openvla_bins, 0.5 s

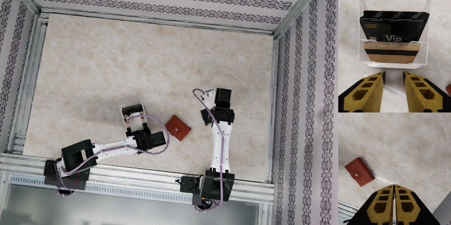R 176 4 1344, -8 -5 100, 95 -32 6, 0. L -142 66 1432, -17 -38 91, 95 -30 6, 34. Camera 1451, 0 -18 -98

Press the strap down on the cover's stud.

128 128 128 128 128 128 0 126 123 129 128 128 128 93
